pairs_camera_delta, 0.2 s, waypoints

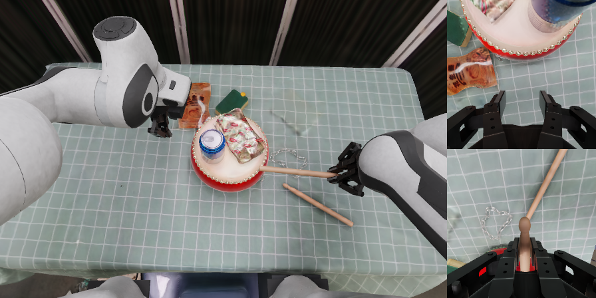R 283 66 692, -33 30 90, -13 93 -36, 15. L -145 -67 735, 8 39 92, -20 91 -36, 45. Camera 854, 1 -36 -93

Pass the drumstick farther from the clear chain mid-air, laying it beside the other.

R: position x=+43 y=+27 z=+26 rotation rx=-0.3 ry=+0.9 rz=+3.5 grip=-14 | L: position x=+7 y=-38 z=+35 rotation rx=+0.0 ry=+3.0 rz=+6.3 grip=+1
